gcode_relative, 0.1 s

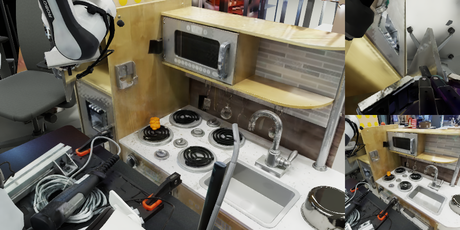R 381 367 287, 20 47 -86, -94 34 -3, 0. Camera -10 -490 650, 60 62 -51, 72 -70 0

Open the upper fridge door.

G91 G1 X-6.3 Y5.8 Z-0.1 A0.3 B0.7 C0.1 S0.0
